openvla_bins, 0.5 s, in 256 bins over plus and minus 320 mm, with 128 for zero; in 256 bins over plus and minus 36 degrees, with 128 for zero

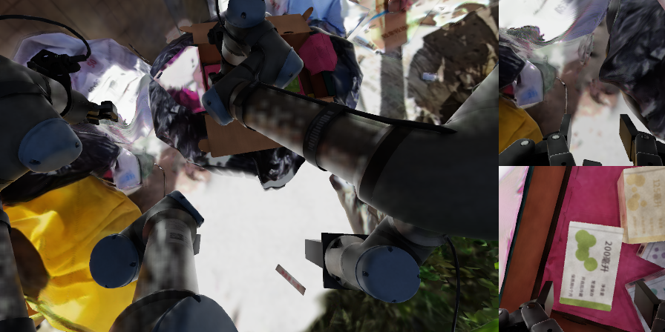R -65 -255 733, -20 17 97, 88 -40 25, 75. L -388 -126 607, -2 1 100, 99 -16 2, 46. Camera 1201, -2 -27 -96

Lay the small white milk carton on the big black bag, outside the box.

124 131 146 131 135 154 218 128 128 128 128 128 128 134
